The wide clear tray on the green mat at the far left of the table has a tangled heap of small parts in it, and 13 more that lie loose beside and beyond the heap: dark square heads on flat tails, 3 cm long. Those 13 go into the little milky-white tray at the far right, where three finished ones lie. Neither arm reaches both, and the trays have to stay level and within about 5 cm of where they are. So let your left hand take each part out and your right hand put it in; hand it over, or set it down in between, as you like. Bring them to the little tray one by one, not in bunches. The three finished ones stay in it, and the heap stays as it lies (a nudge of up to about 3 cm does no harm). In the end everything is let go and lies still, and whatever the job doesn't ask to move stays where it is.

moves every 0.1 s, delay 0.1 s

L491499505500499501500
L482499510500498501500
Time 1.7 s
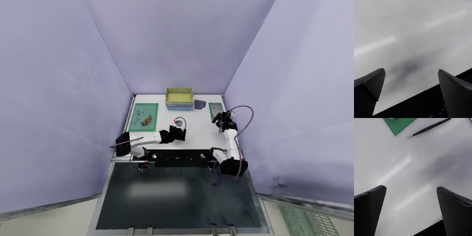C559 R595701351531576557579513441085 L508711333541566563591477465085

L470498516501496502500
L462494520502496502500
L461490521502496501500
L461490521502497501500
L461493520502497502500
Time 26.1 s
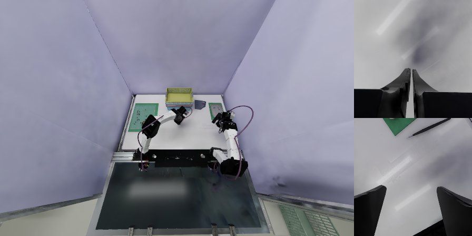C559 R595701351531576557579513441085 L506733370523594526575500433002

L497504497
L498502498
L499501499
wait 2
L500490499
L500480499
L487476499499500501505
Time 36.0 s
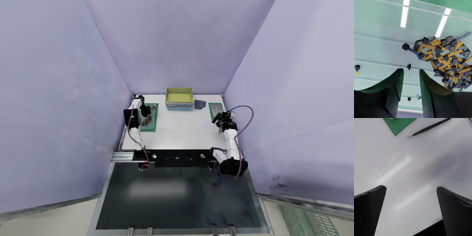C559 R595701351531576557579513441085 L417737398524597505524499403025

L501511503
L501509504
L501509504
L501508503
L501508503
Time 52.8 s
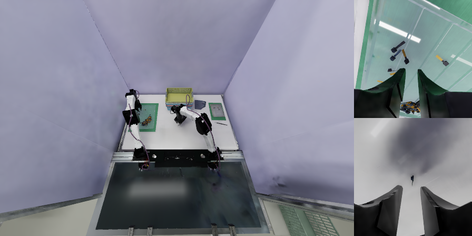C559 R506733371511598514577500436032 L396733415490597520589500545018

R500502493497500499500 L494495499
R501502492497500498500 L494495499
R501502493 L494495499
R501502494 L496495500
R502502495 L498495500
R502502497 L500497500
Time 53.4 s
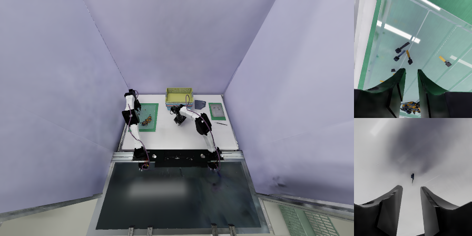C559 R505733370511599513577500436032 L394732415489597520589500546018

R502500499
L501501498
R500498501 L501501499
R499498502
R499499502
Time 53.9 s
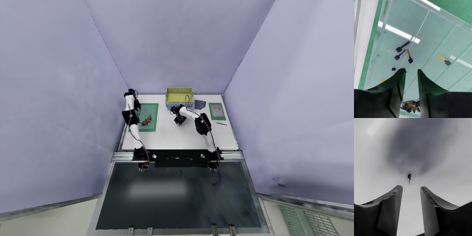C559 R506734369513599511577497436032 L394732415489597520589500546018

R499499501
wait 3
R502507503 L499506500
R503512505 L499510500
R503516507 L499514500
R504516507 L499512501
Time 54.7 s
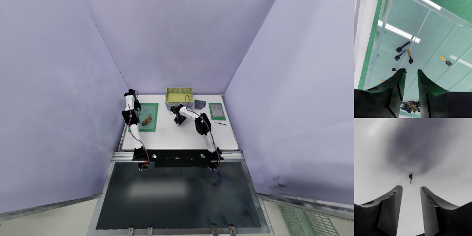C559 R505734370512599512577498436032 L394733414489598519589501546018

R505517505 L498509504
R506517503 L498507506503500501500
R506514502 L498506506
R506515502 L498506505
R505515502 L498505505
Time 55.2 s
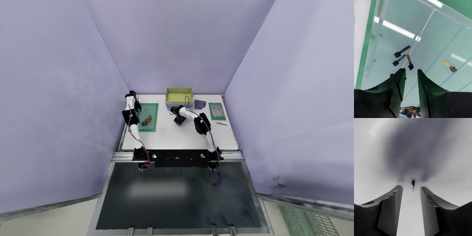C559 R505737371512599512576499435032 L394737414490598518589501546018

R506516501 L498507504
R506517500 L499507503
R506514500 L498503504
R505511501 L498502504
R505509501 L498502504
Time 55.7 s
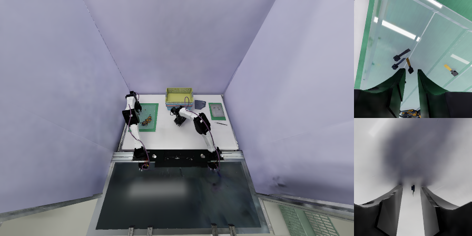C559 R505740371512599512576499435032 L394739414490598518589501546018

R505508501 L498502504
R505508501 L498502504
R506508500 L498502504
R505507500 L498502504
R505507499 L498502504
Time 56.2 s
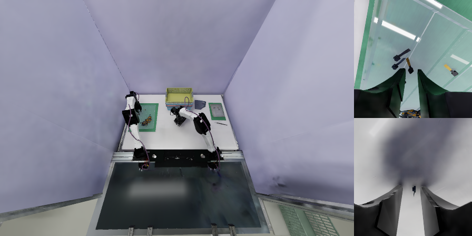C559 R505740371511599512576499435032 L394739414489598518589501546018

R505507498 L498502504
R505506498 L498502504
R506507498 L498502504
R506507499 L499502504
R506506499 L499502504
R506506499500500498473 L499502504502500501488
R506507498500500498473 L499502504502500501488
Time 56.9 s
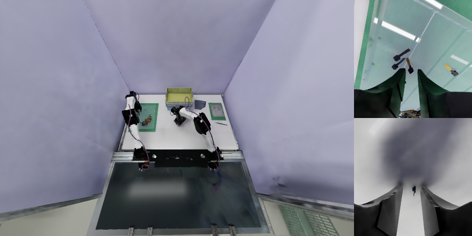C559 R505740371510599512577500436027 L394739414490598519589500546016

R506507498500500498482 L497502503501500501492
R504504500 L495502501
R504504500 L496502501
R504504500 L496502501
R504496500500500497507 L496496501
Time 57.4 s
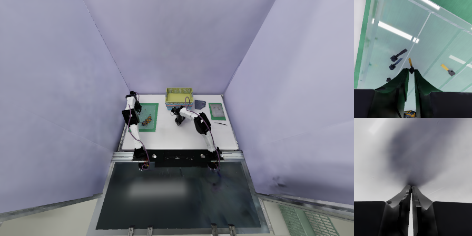C559 R506740371510599511577500436004 L395739415490598520588499547008

R504488500 L496490502
R503483501 L496485502
R503478501 L498481500
R501479503 L502482495
R500483503 L505485492497501498500
R500486503 L507489491497501498500
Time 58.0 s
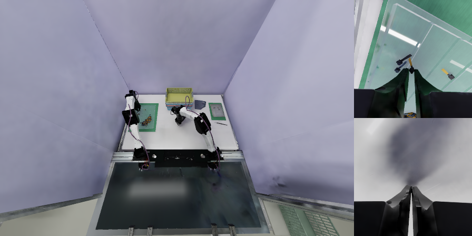C559 R506738370512599510577497436004 L392737417486596523588501548008

R500487504 L507491491497501497500
R499487505 L508492492497501497500
R499487505503500500500 L508492492497502497500
R499489505 L507492493497501497500
R500492502 L507492496499501497500
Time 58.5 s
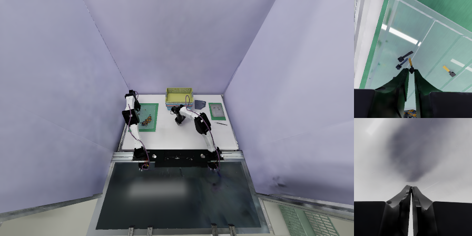C559 R506737371512599510577497436004 L392736416486597521588502548008

R500494501 L506494498
R499496500 L504499498
R498496501 L503499499
R498497501
R498497500
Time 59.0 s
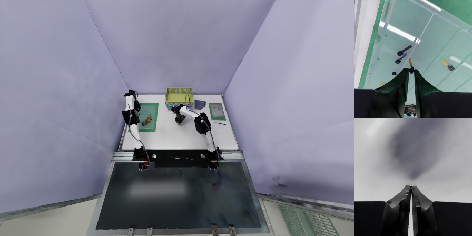C559 R507736371513599511577497436004 L393735415488597520588501547008

R498497500
R499498500
R499498500
R499498500
R499498500
R499498500
R499498500
R499498500
R499498500
R499498500
L499498501
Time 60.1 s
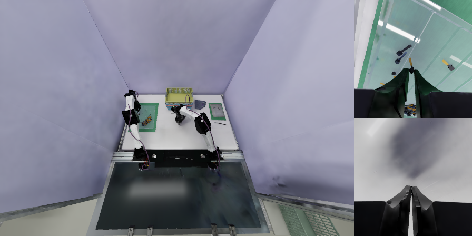C559 R507735371513599511577497436004 L393735415489598519588501547008

L499498501
L499498501
L500497502
L500496502
L500496502
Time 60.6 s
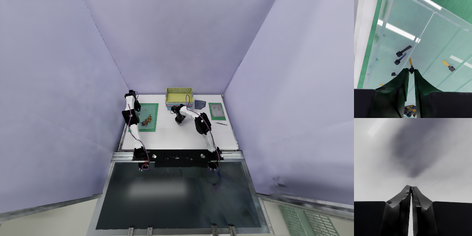C559 R507735371513599512577498436004 L393736415489598519588501547008

L499496501
L499497500
L500498500
hold
hold
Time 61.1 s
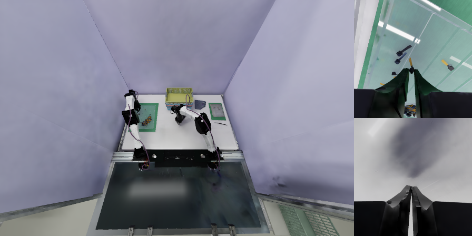C559 R506735371512599512577498436004 L393734415489597520588501547008

hold
L500502499
L500502500
R506494500 L506496495499502500500
R512487501501499499500 L512489491499503500500
R526483502502497499500 L522486482499505500500
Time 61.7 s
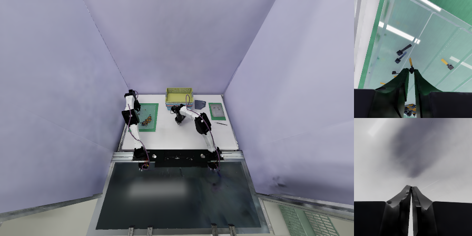C559 R506735371512599512577498436004 L393734414489597519588501547008

R538481504503496498500 L530482479501507501500
R548484507503495496500 L538483478502510501500
R551488513505495496500 L540486482504511501500
R550494514505494495500 L539493484504510501500
R549497512505493495500 L538499482503510500500
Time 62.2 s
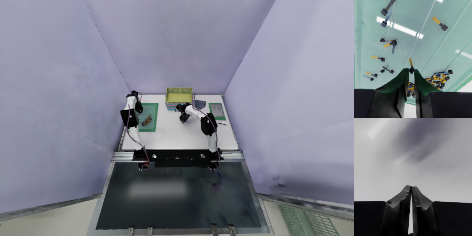C559 R520728371513598515579499438004 L405728403490598519592502539008

R546496514505492496500 L538501482502509500500
R546496515506492496500 L539500482502509500500
R546496517506492496500 L541499483502509500500
R547497517506491496500 L542499483502509500500
R547498518506491496500 L542501482502509500500
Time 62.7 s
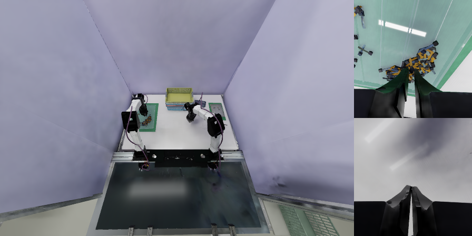C559 R536726374515597520583499444004 L419727393493598521596502527007

R547498518506491496500 L541502482501508500500
R546498519506492496500 L541503481501507500500
R546498519506492496500 L542503482501507500500
R545498520506491496500 L543504482500507499500
R545499520506491496500 L543504483500506500500
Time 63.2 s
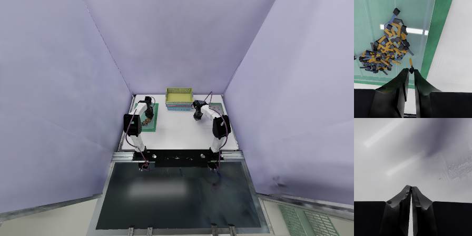C559 R554725378516595526586500449004 L435726384496597523599501513007

R544498522506491496500 L543504484500506500500
R543498522506491496500 L543505483500505500500
R542498523506491497500 L543504484499505500500
R542498523506491497500 L543504486500505501500
R541498524506490498500 L543504488500505501500
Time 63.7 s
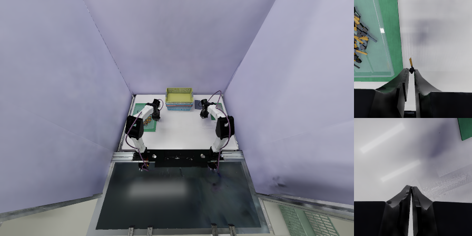C559 R571724384518593532589498455004 L453726377500597524600500500007

R540498525506490499500 L543504488499505502500
R539498526506490499500 L543504489499505502500
R538499528506490499500 L543504491499505502500
R538499531507490499500 L544505494499505502500
R538499535507490499500 L544507496499505503500
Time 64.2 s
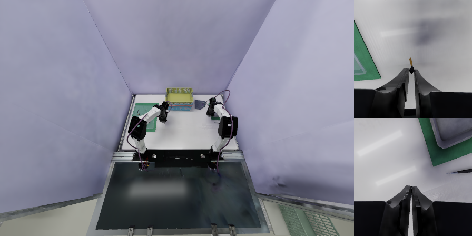C559 R587723389517591538592498462004 L470725371505597525599498488007

R539501537507490499500 L544511495497505504500
R539504538506490499500 L543513494497505504500
R536505535506490500500 L542513496497504504500
R534504534506491500500 L540513497497504504500
R529504531506492500500 L535513499497503504500
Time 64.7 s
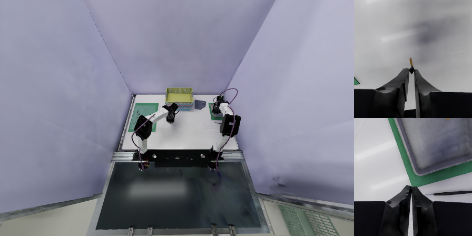C559 R602722397516588544595498468004 L489725369508596525597498477007

R526503530506492500500 L531515499497503505500
R522504527506493500500 L524516499497502505500
R520504525505494500500 L520516499497502505500
R518505522505495500500 L515517498498501505500
R516505522504495501500 L512517499498500505500
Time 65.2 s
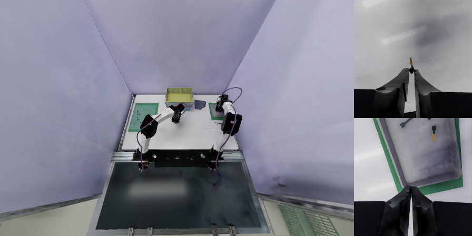C559 R610721403514587548597499474004 L500727369510596524596497470007

R514505520504496501500 L510518499498500505500
R514505520504496501500 L509518500498500505500
R510506516503497501500 L506516500498499504500
R510506516503497501500 L505517500498499504500
R511506516503498501500 L505517501499499504500
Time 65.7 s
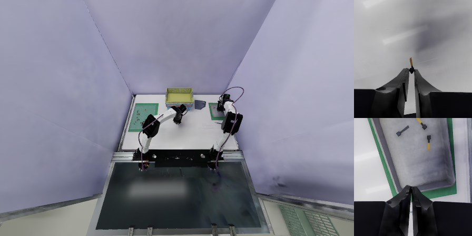C559 R613721405513586550597499477004 L503729368510597524595498469007

R513506517504498501500 L506520501499499504500
R514506517504498501500 L506522501499499504500
R511506516503498501500 L506519502499499503500
R509505516503498501500 L505517502499499503500
R507505515503498501500 L504515502499499503500
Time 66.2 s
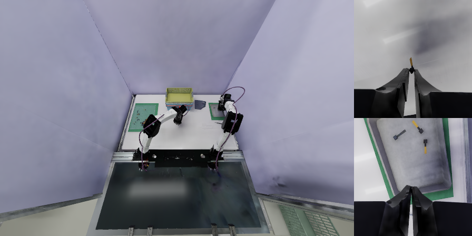C559 R615721407513585550597499477004 L504731368509597523595499468007

R505506513503498501500 L504514502499499503500
R505507512502498501500 L504515502499499503500
R505507512502498501500 L504514502499499503500
R505506510 L503513502
R504503507 L502506501
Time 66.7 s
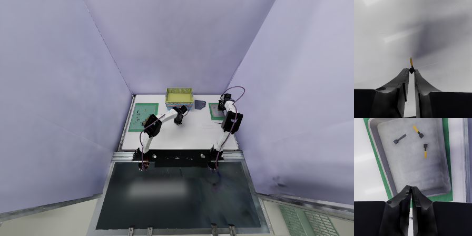C559 R616722409512585551598500479004 L504734368507597522595500468007

R502499504
R501497503 L501497502
R500498502 L500497501
hold
hold
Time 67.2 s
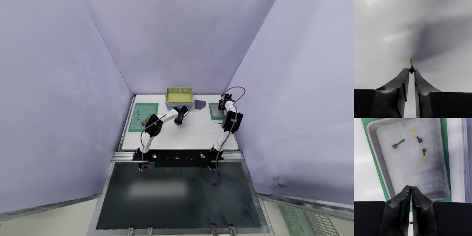C559 R617723410511584553598500479004 L505735369506597522595501469007

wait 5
R499507500 L499501499
R500514500 L499502499
R500521500 L499504499
R499528499 L499506499
R498535496 L499507499
R498537495 L499509499
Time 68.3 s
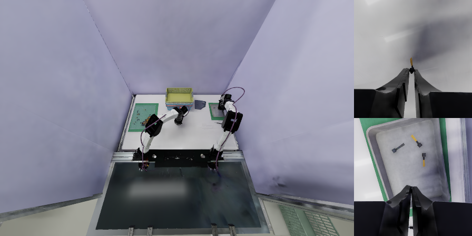C559 R618725412512583555598500479004 L505735369506597522595501469007

R498532496 L499512499
R498526496 L499515498
R498520496 L498517498
R498518495 L497518497
R498517494 L497518497
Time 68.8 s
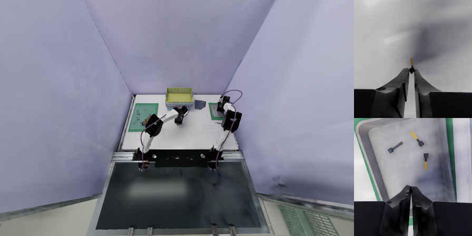C559 R618732412511583555598500479004 L506735369507597523595500469007

R497518494 L496518496
R497517493497500501514 L496517496499500502512
R497516492497500501513 L496516496498500502512
R497516491497500501510 L496514496499500502510
R497515491497500501500 L496514496
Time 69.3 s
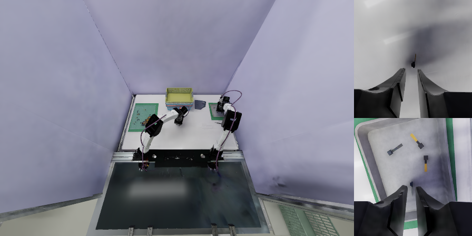C559 R618733412512582555598500479016 L506737370508597524595500469018

R497514492497501501500 L496514496
R497511493497500501500 L497512496
R499496497 L499499498
R499483498 L500486499499499500500
R495469495498501501500 L493474500500496500500
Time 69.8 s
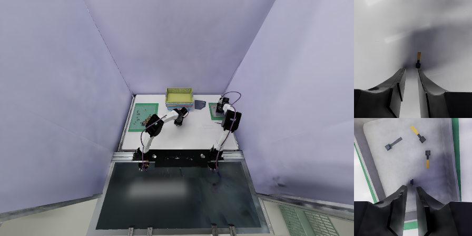C559 R617735410511584553598500479016 L505739369506597523595501469018

R491455494 L486463501500493499500
R480454488499501500500 L475461503502489499500
R470456481499502500500 L466459505504486498500
R462463475498503500500 L457462508505483497500
R460473470497504500500 L450471507504482498500
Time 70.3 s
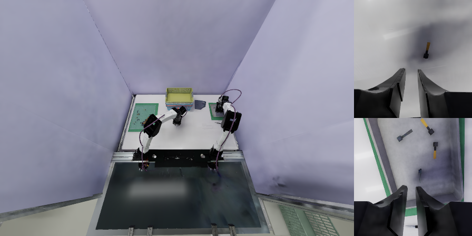C559 R611729408509586550598501481016 L499734368504597523597502477018

R461483467495505500506 L451479509504482499500
R463489467494505500506 L454483511505482499500
R464489469495506500507 L458484513506482498500
R464487470496506500500 L459483515506482498500
R464486470497506500500 L459483518507482498505
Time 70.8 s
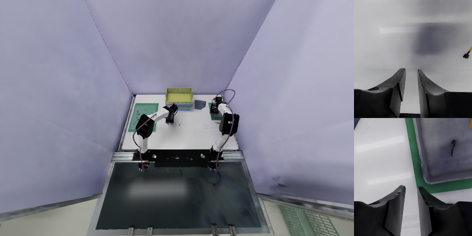C559 R595727398508589544598501480023 L481731370497597524600504498018

R464486471497506500500 L458484519507482498505
R464488472496507500500 L458485519507483499500
R464489472496507500500 L458485519507483499500
R464491471496507500506 L459485521507483499500
R465492470495507499506 L459486521507483499500
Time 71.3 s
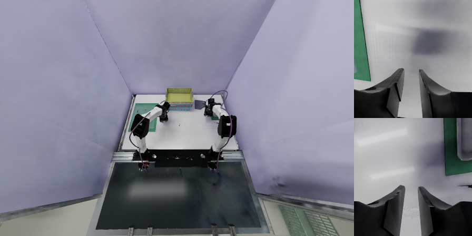C559 R579727390507592540598502479025 L466730376491596527598503520023

R465491472496507499506 L459486523506483500500
R465490474496507499500 L459486523506483500500
R465491474496507499500 L460486525506483500500
R465492475495508499500 L462486528506483501500
R465491476495508499500 L463486532507483501500
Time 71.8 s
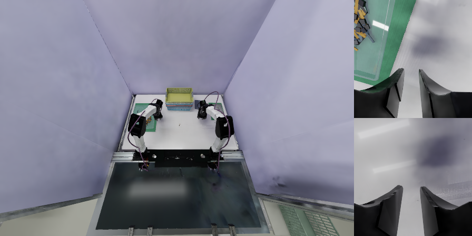C559 R562728383507594534597501478031 L451730383485595527592503540023

R465491479496508499500 L464488533506483501500
R464491483496508499500 L463491531504482502500
R463492487496507499500 L462492531504482502500
R463495489495507498500 L462491530503482502500
R463498488494507498500 L461491527502482502500
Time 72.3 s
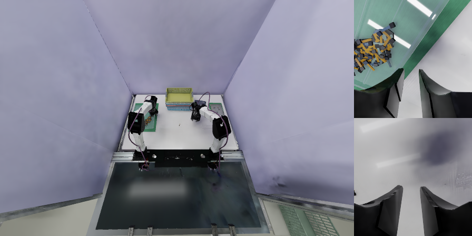C559 R545727377505595529597502475031 L439729395478593529581501558023

R464497488494507498500 L461491526502482503500
R464496488495507498500 L461491526502482503500
R464495489495507498500 L462492524501482503500
R463496490495507498500 L462492525501482503500
R464496491494507498500 L465492522500483503500
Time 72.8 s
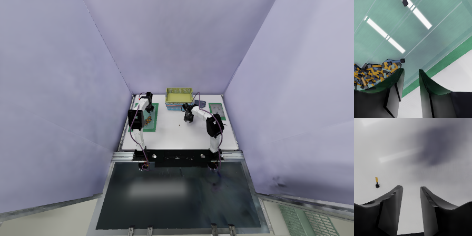C559 R527728374505597524596502473031 L427728407471592527567500574023

R467497491494506498500 L467493518500484503500
R472496491494506498500 L472494513499486503500
R477496490494505498500 L475494509499488502500
R482496490495505498500 L477494507499490502500
R486497491495504497500 L479495505499491502500
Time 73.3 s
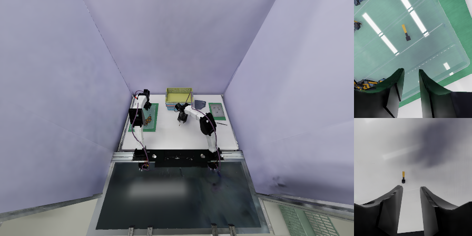C559 R513730374504598520595502469031 L418729416465591523555500584023

R490498491496504497500 L481495504498492502500
R491499493496503497500 L482496503498493502500
R494500492496503498500 L484497501499493502500
R495499493497503498500 L485497498498494502500
R497500493497502498500 L485497498499495502500
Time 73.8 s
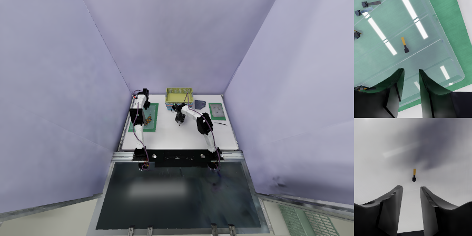C559 R507732373505598517595501467031 L415731419463591521549500587023

R497500494498502498500 L486497501500495502500
R498501495498502498500 L487499499499496502500
R499502496498502498500 L487500500500496502500
R500500496 L488498499500497502500
R500498496 L489495499500497501500
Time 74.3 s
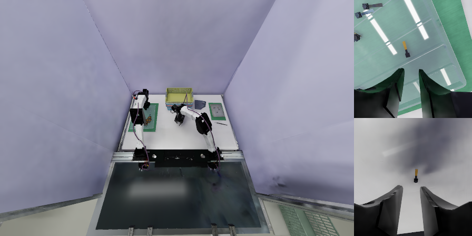C559 R506734372505599515594500467031 L414733420462591519547501588023

R500496497 L489494499500497501500
R500495497 L490494499
R500495497 L490493499
R500495497 L490492499
R501495497 L491493499
